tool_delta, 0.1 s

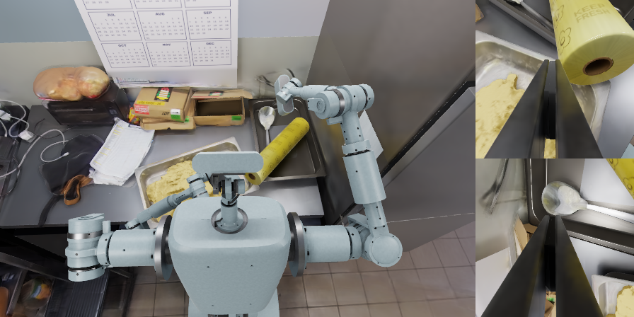R 190 1002 931, -10 86 50, 15 51 -85, 0. L 3 1099 622, 50 69 52, 72 0 -70, 0. Camera 1271, 1 85 53, 100 -1 0

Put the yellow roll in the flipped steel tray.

R504504503500500500500 L497505501501500499500
